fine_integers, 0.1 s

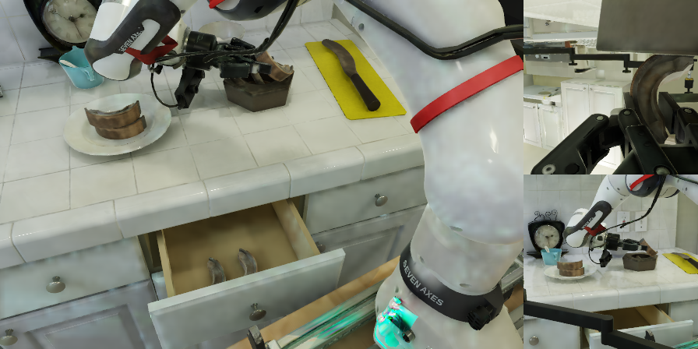R 517 -28 312, -62 -77 -14, 78 -63 0, 29. Camera -130 374 714, 62 -38 -69, -51 -86 1
51672,-2815,31202,18216,8737,-15819,2918

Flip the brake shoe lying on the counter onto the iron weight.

51499,-2740,31219,18219,8744,-15821,4283
